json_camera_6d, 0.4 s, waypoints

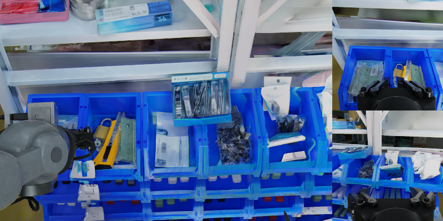R 264 184 955, -16 -61 77, 98 -16 7, 89. L -167 43 1017, 7 -10 99, 100 -6 -8, 15. Camera 968, 0 -58 -81
{"right": {"position": [0.264, 0.184, 0.955], "rotation": [-0.080, -0.773, -0.629, 0.984, -0.161, 0.073], "gripper": 0.089}, "left": {"position": [-0.167, 0.043, 1.017], "rotation": [-0.065, -0.994, -0.093, 0.995, -0.058, -0.077], "gripper": 0.015}}

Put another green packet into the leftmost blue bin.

{"right": {"position": [0.264, 0.184, 0.955], "rotation": [-0.080, -0.773, -0.629, 0.984, -0.161, 0.073], "gripper": 0.089}, "left": {"position": [-0.111, 0.088, 0.998], "rotation": [-0.118, -0.968, -0.221, 0.979, -0.075, -0.192], "gripper": 0.015}}
